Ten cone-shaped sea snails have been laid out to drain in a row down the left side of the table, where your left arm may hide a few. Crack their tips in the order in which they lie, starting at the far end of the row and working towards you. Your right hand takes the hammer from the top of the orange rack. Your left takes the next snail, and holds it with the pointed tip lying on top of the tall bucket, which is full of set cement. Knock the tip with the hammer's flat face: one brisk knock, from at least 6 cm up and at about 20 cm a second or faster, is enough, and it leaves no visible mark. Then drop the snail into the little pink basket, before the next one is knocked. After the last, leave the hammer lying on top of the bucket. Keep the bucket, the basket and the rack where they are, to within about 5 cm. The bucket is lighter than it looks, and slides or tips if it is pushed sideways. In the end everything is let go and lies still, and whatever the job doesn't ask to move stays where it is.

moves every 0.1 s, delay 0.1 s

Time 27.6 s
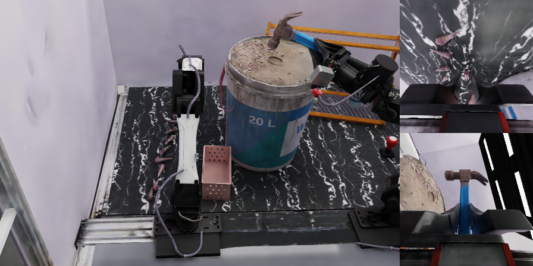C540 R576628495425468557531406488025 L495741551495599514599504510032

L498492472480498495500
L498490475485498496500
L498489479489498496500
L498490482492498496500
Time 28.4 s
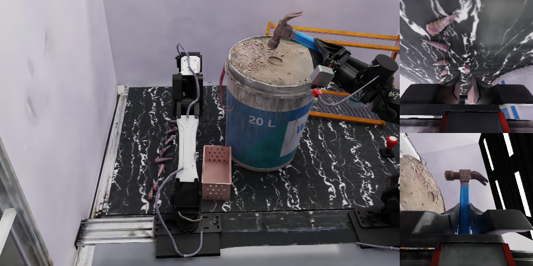C540 R576628495425468557531406488025 L494741546498600497599502511032

L501496494497499499500
L502497497
L502498499
L501502500
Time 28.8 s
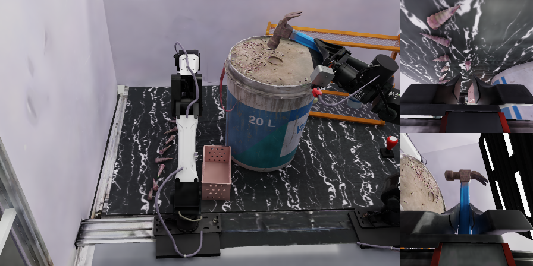C540 R576628495425468557531406488025 L494739545499600495599501512032

L501504499
L501504500
L501503500
L501503500
L501502500
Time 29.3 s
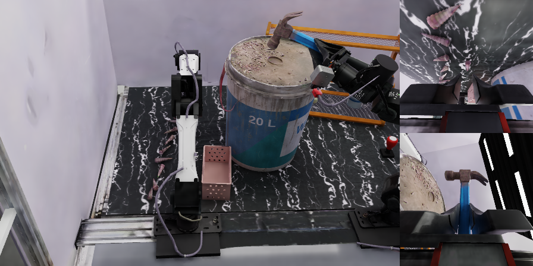C540 R576628495425468557531406488025 L494739544499600494599501512032

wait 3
L500507501500501500500
L501515503499502500500
L501522503
L501529502498503500500
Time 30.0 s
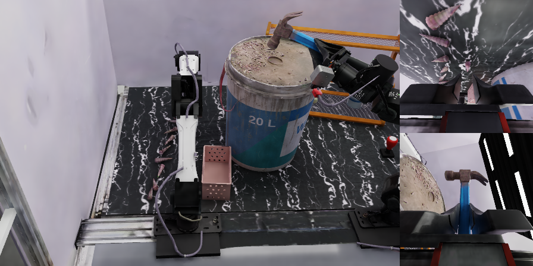C540 R576628495425468557531406488025 L494740545499600494599501512032

L500528502
L500525503
L500516504501502500495
L500510504501502500495
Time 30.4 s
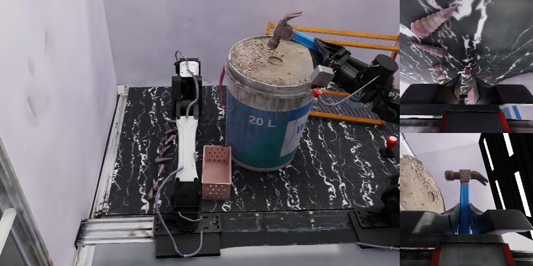C540 R576628495425468557531406488025 L494748544499600491599502512031

L500506503
L500504502
L500503502
L500503502
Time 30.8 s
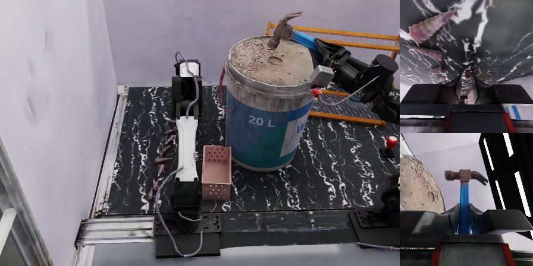C540 R576628495425468557531406488025 L494749545499600491599502512027

L500502502501502500494
L500501500500502500494
L500501499500502500474
L501501499500501500478
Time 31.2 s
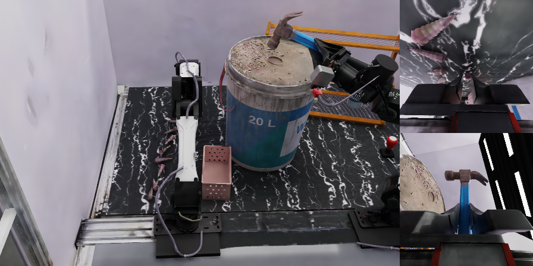C540 R576628495425468557531406488025 L494749545499600492599501511018

L501501499500501500486
L501501499499501500486
L501501498499501500486
L500482498501499500490
R500501501 L500464497503498500490
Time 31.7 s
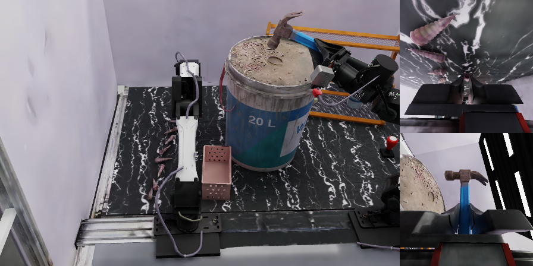C540 R576628495425468557531406488025 L494749545500600493599501510014

R501500501500500499490 L499435494507495500490
R502500502500500498490 L497407491512492499490
R502500503500500497490 L495382490519488498490
R502501502500500496490 L492369488525484498490
